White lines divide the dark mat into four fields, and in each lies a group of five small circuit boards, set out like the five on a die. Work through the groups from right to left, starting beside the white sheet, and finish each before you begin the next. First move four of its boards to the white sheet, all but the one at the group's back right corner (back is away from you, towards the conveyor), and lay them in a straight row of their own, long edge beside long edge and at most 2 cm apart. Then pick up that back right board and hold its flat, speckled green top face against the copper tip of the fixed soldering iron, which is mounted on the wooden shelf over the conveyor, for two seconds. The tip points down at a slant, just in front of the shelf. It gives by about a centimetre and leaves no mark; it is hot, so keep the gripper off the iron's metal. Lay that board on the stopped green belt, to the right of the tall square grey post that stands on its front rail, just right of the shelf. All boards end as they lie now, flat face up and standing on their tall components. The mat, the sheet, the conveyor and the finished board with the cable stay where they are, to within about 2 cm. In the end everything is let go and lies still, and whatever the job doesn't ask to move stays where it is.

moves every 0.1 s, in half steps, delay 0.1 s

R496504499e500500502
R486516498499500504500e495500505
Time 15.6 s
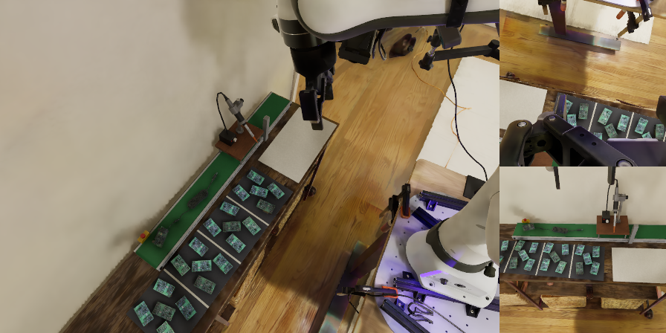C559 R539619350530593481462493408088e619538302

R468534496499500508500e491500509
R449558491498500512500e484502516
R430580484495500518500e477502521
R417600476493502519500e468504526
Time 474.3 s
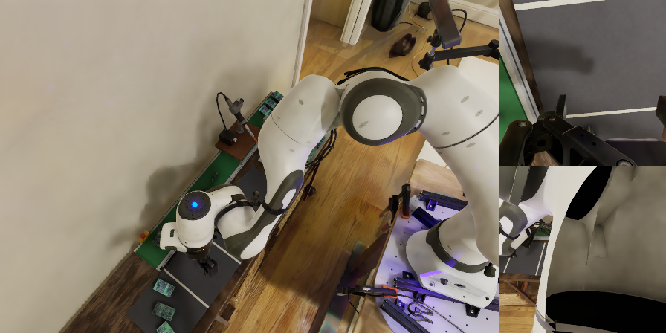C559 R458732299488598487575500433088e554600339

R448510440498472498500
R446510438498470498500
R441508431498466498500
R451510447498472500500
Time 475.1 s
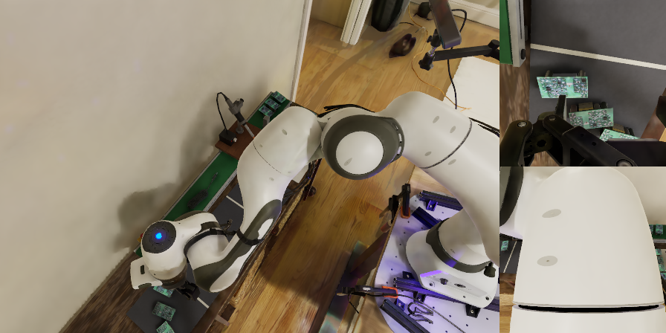C559 R446732281492598485589500454088e547611329

R458518456498484498500
R465520465498488498500
R470520471498490498500
R473518476498492498500
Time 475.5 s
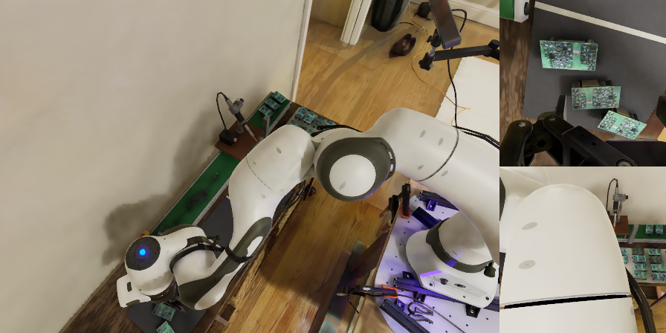C559 R440734274493599484592501461088e544617322

R477516481498492498500
R484512488498494498500
R487514492
R491516495
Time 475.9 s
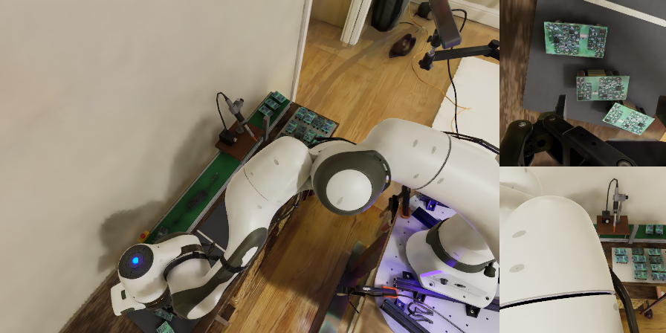C559 R438735270493599484593501463088e543621318

R493518495
R491520493
R493520493
R495516495
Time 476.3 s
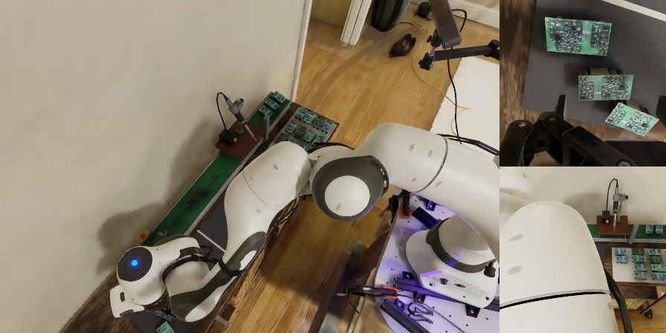C559 R437737270493598484593501463088e543623316

R496512497
R498508500
R498504502
R498504502
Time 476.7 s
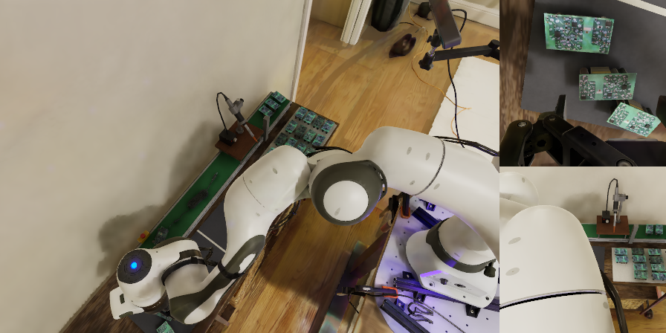C559 R436738269493598484593501463088e543624315

R500504502
R498504500
R498504498
R498504498
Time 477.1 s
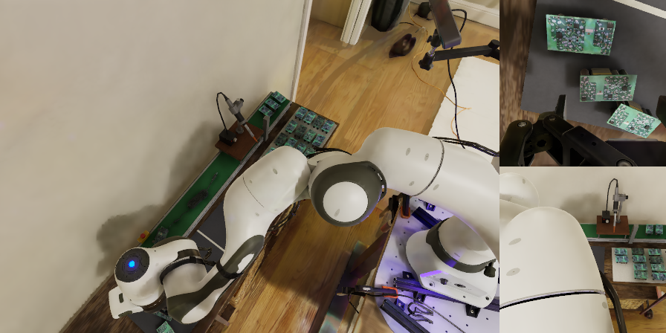C559 R436738269494598484593500464088e543625314

hold
hold
hold
hold
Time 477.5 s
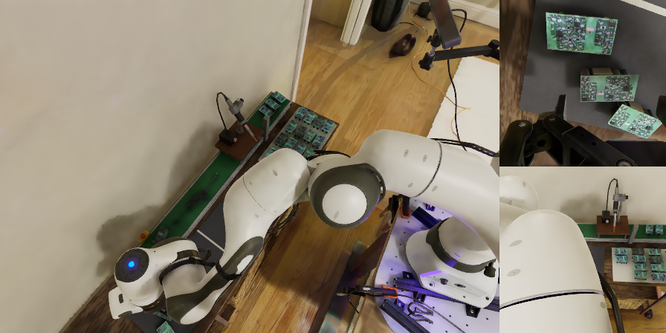C559 R436739269494598483593499464088e543626314

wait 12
R498510500
R492520499
R492522499
R490530499
R490536497
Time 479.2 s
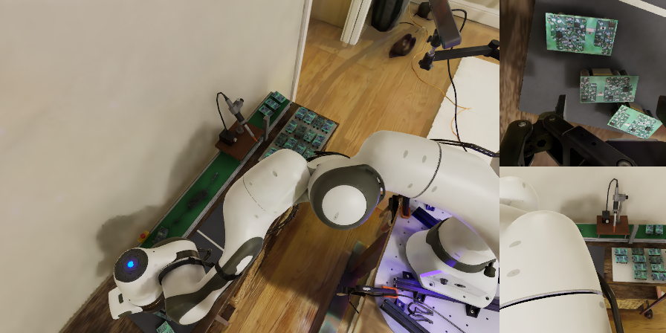C559 R436739269495598483594499465088e543627313

R490538499
R492536499
R492534501
R492530503e498520471
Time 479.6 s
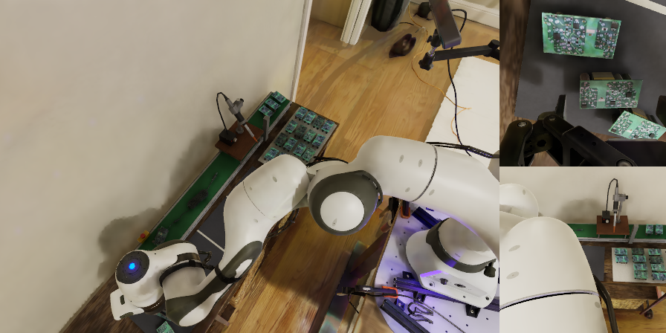C559 R436743268495598483594498465088e543630312

R495524503e499510478
R495520505
R493510503503498505500
R493504503
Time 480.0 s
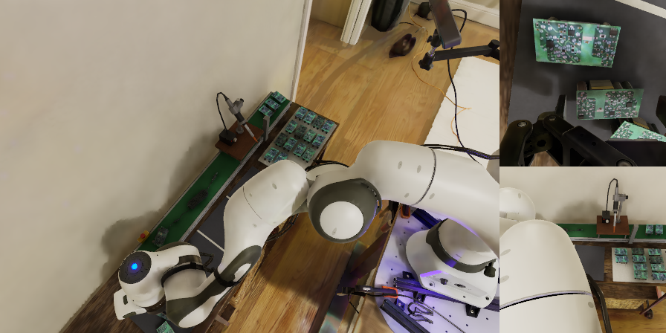C559 R437746268496598482593497465088e543631310

R492502503
R491502505
R491502505
R491502505
R493502503
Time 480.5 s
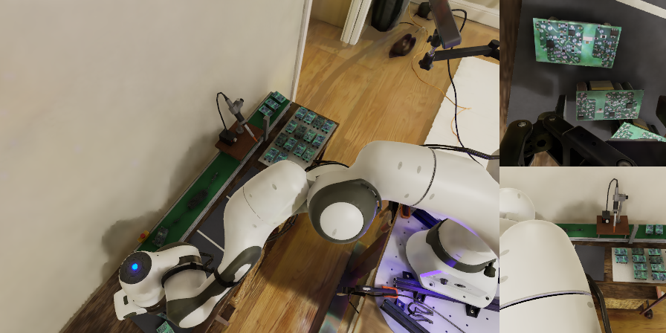C559 R437746269496598482594497465088e543631310

R496500501
hold
hold
hold
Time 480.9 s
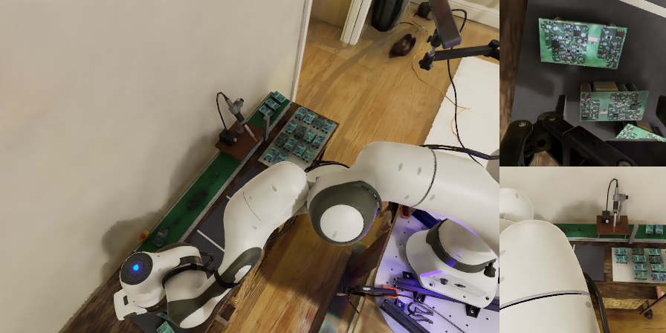C559 R436747269495598483594499466088e543631309

hold
hold
hold
R502502498500500500460
R502502498500500500460
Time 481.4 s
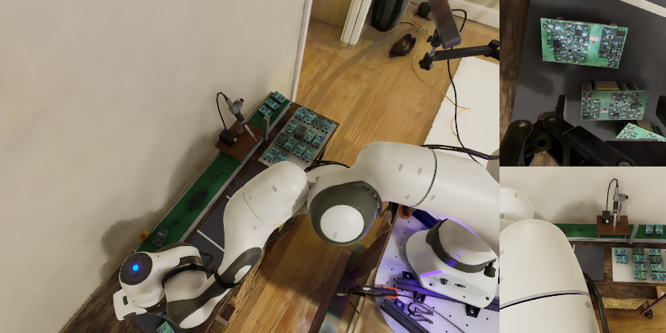C559 R436746269495598484594499466087e543631309

R502502498500500500460
R502502498500500500460
R502502500500500500460
R500500498500500500460
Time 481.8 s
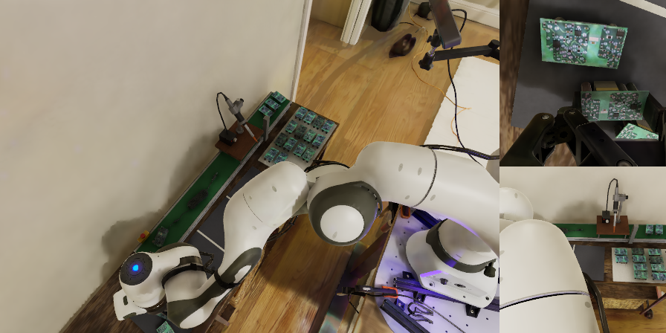C559 R436746269495599484594499466061e543631309

R500500498500500500460
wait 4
R506476501
R510454501
R517428510
R523408523
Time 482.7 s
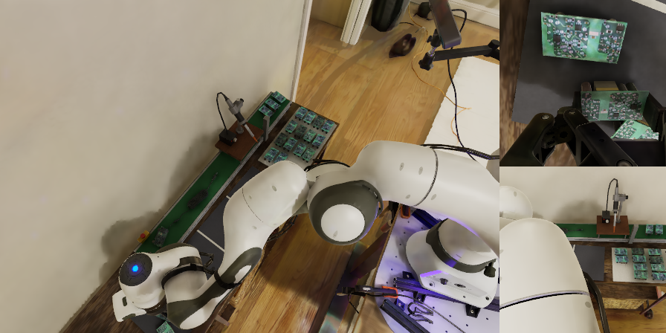C559 R436744268494598483594500466061e543629310

R542418548500508498490
R559434569498514498490
R574454579498518498490
R583472584498524498490
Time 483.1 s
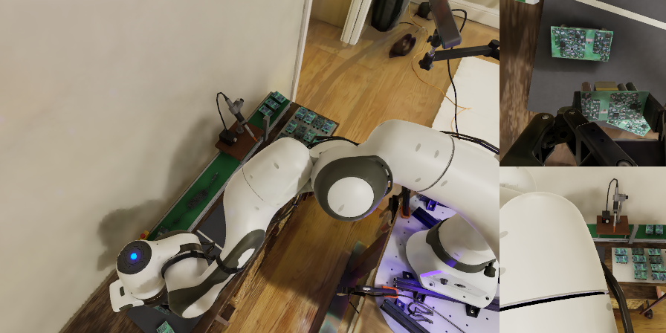C559 R438734274493598484592500462061e543618318

R587482583500528498490
R586484581502532498490
R565484556504522501490
R561480555504524501490
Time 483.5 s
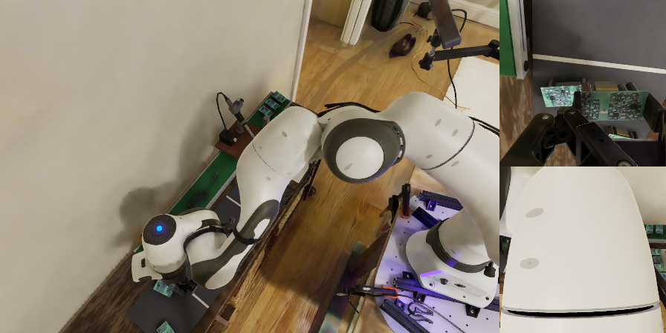C559 R448734286492598483586498448061e548608329

R561478557504526501490
R563478568504530501490
R553478554504522501490
R554478558504524503490
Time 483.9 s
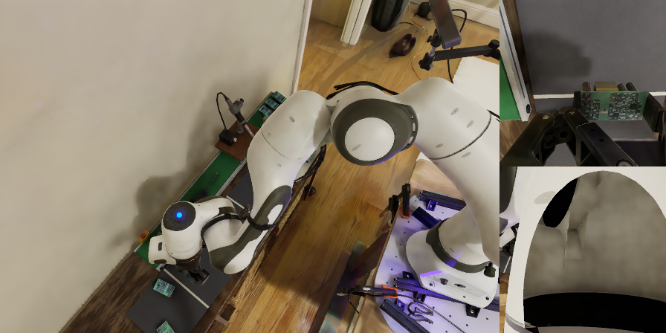C559 R456733295490598485577498437061e551601334

R556478560504526503490
R561478567504530503490
R551478552504522503490
R553476554504524503490
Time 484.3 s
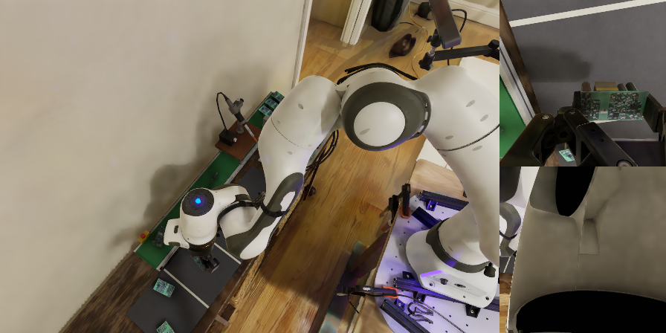C559 R463733305488598487567498426061e555595338

R555476556502526502490
R560476563502530502490
R548476549502522502490
R549476551504524503490
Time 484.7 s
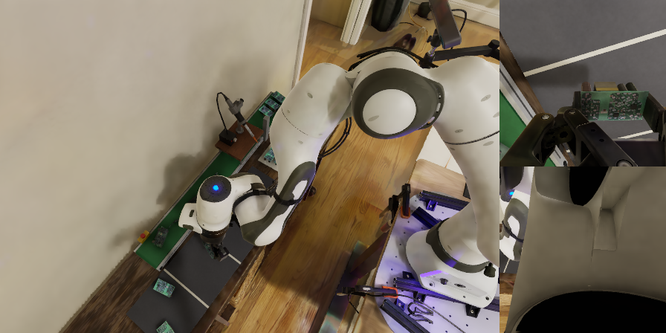C559 R471733314487598489555498417061e559590340

R551476554504526503490
R556478560504530503490
R544478545504520503490
R548476547502522502490
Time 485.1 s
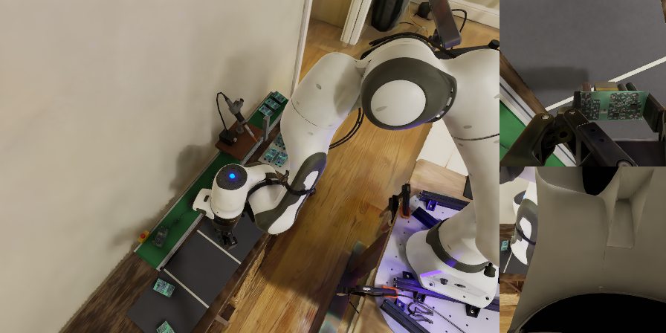C559 R479733323485599491542498409061e562585342

R549476551502524502490
R556478560502530502490
R544478547502522502490
R546478547502522502490
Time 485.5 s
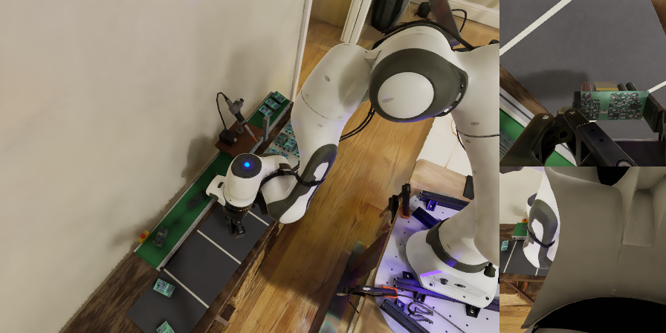C559 R486732333484599494528498404061e566581343

R548478549502524502490
R553480556502528502490
R542480542502520502490
R544480545502522500490
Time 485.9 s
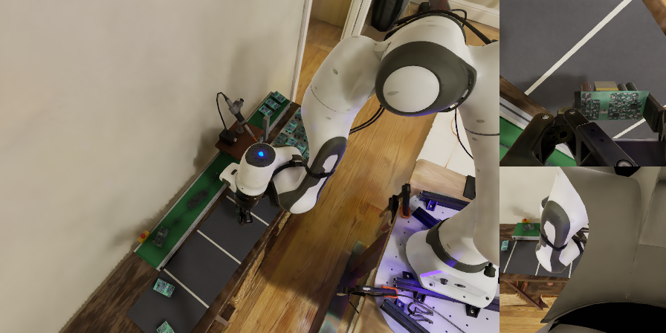C559 R494732342483599496514499401061e568578344

R546480547502524500490
R553480556502530502490
R540480542502522502490
R544480545500522502490
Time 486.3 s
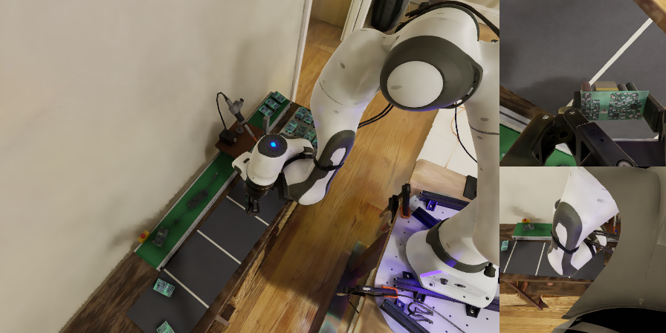C559 R501732351483599500500499400061e571576345

R546480547500524502490
R551480556500530502490
R539482542500524502490
R540482542500524500490
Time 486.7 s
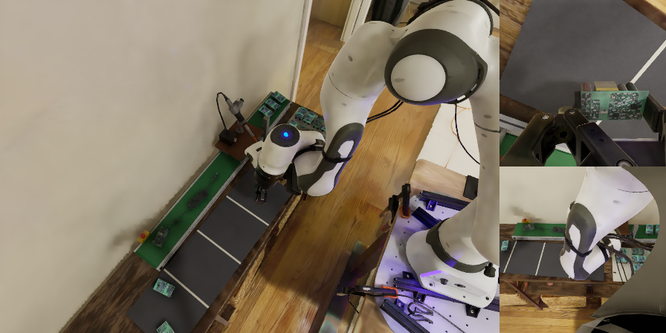C559 R509731360483599502486500401061e574574346

R542484544500526500490
R549484553500530502490
R539484542500522502490
R540484544500524502490
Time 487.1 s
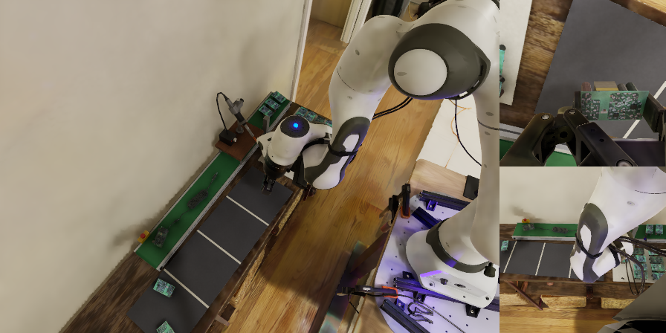C559 R516731369484599505471500404061e576573348

R544484547500526502490
R549484555500530502490
R537484540500522502490
R539486542500522502490
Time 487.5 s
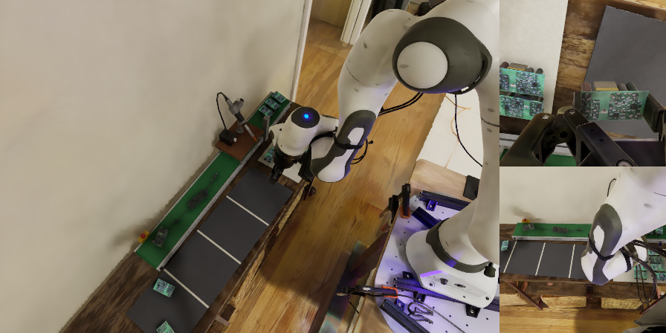C559 R524731379485599507458500409061e580572350

R540486546500522502490
R547488555500524500490
R536488544500518500490
R538496544500510502490
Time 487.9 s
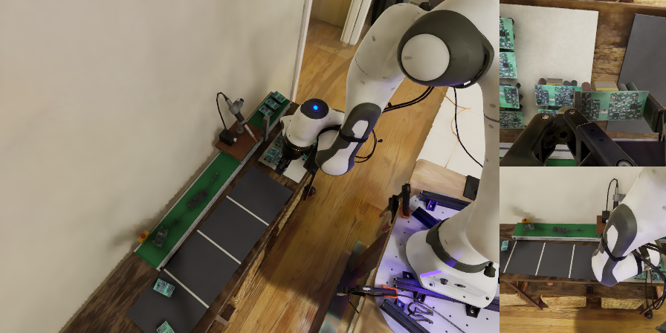C559 R532730388486599509445500416061e584572353

R540506548500506502490
R538512548
R525534536
R507552521500494502490
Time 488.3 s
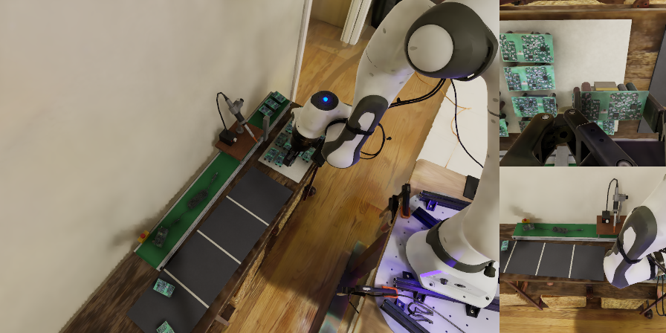C559 R540730395487599510441500420061e588572356

R491562509500492502490
R479556505500492502490
R473552506500490502490
R473544508502490500490
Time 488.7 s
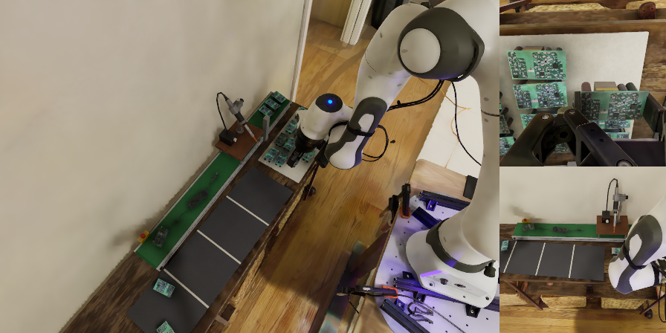C559 R543736396486599509440499420061e588576359

R475538509502490500490
R475534507504490501490
R475532507502492500490
R477528505502492500490
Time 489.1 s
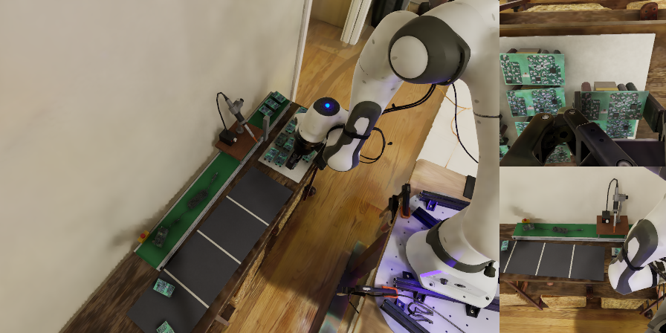C559 R542740397487599509440499420061e586580360

R475526507502492502490
R477526507502494502490
R477526505502494502490
R479526503502494500490
